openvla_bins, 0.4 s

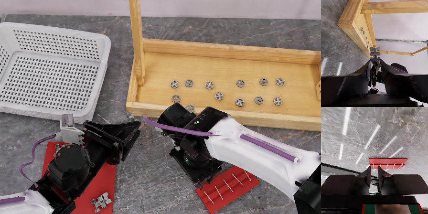R 100 177 804, 2 44 90, 82 -52 24, 21. L -64 51 776, 46 -66 59, 10 -62 -78, 31. Camera 841, 0 -47 -88

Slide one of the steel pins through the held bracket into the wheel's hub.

128 129 129 127 129 127 62 128 128 128 128 128 128 0
